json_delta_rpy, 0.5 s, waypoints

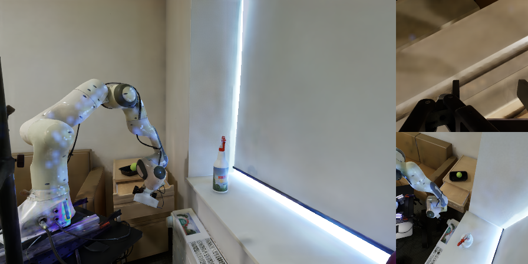R 495 13 -58, 30 65 -70, -55 71 43, 70. Camera -383 -814 522, 89 44 -13, 45 -89 2

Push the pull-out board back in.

{"arm": {"position": {"x": -4.6, "y": -1.9, "z": 7.9}, "rotation": {"roll": -23.5, "pitch": -4.6, "yaw": 12.8}, "grip": 0.79}}
